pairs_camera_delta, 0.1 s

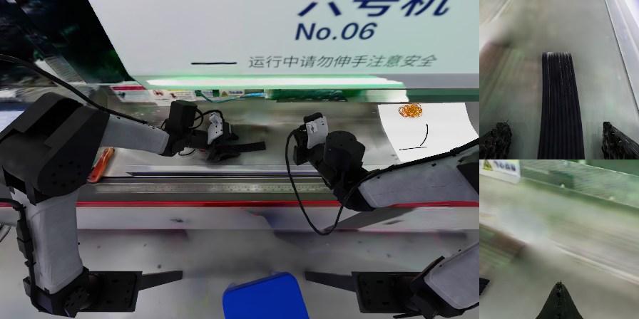R 167 -76 597, -34 -61 72, 92 -37 12, 0. L -13 -43 639, 91 13 39, 7 88 -47, 63. Camera 560, -1 -46 -89

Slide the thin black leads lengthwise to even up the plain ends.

L: position x=-15 y=-14 z=-49 rotation rx=+1.2 ry=+1.5 rz=+0.5 grip=+1
